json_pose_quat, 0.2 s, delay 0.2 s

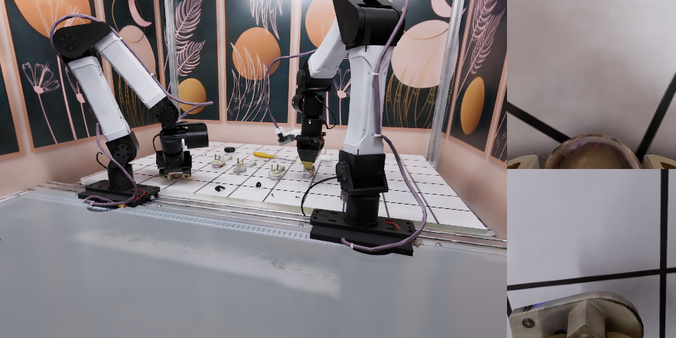R 237 -160 68, 3 1 -100, 100 -8 2, 12. L 166 245 13, 54 32 -78, 51 -86 0, 36. Camera -599 -283 295, 91 32 -28, 33 -94 0
{"right": {"position": [0.237, -0.160, 0.068], "rotation": [0.003, 0.735, 0.678, 0.014], "gripper": 0.012}, "left": {"position": [0.166, 0.245, 0.013], "rotation": [0.089, -0.911, -0.246, -0.318], "gripper": 0.036}}

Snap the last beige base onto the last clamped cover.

{"right": {"position": [0.220, -0.172, 0.178], "rotation": [0.001, 0.857, 0.514, 0.045], "gripper": 0.000}, "left": {"rotation": [0.090, -0.911, -0.246, -0.317], "gripper": 0.000}}
